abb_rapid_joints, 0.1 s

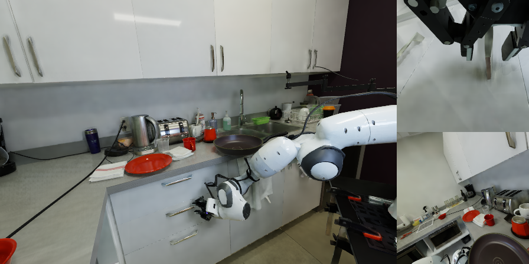R joints 10 99 -11 -39 -146 154 78, 832 52 -269, 92 -13 -37, 36 -7 93, 44. Camera 371 700 380, 51 -83 -24, -86 -50 -8
MoveAbsJ [10.2,98.6,-11.0,-39.1,-145.9,153.7,78.2], vmax, fine, tool0;
g_MoveTo 43.5;

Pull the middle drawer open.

MoveAbsJ [9.5,99.3,-10.7,-37.6,-144.8,154.0,75.7], vmax, fine, tool0;
g_MoveTo 43.1;
